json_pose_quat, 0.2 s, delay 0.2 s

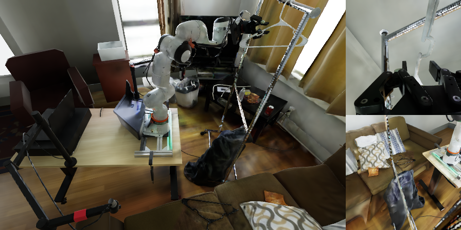R 612 57 1082, 44 -88 18, 44 4 -90, 42. Camera 67 -930 1342, 2 74 -67, 100 -3 0
{"arm": {"position": [0.612, 0.057, 1.082], "rotation": [0.331, -0.015, 0.640, -0.694], "gripper": 0.042}}

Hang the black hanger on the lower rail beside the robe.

{"arm": {"position": [0.613, 0.056, 1.084], "rotation": [0.331, -0.016, 0.639, -0.694]}}
